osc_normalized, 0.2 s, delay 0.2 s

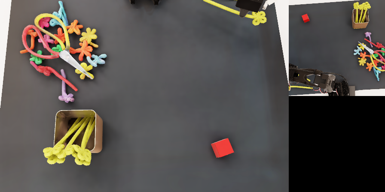R 50 222 51, 5 12 -99, 94 -35 0, 3. Camera 385 14 561, -24 -1 -97, -4 100 0

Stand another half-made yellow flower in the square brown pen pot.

[0.003, -0.001, 0.001, 0.009, -0.002, -0.003, 0.99]
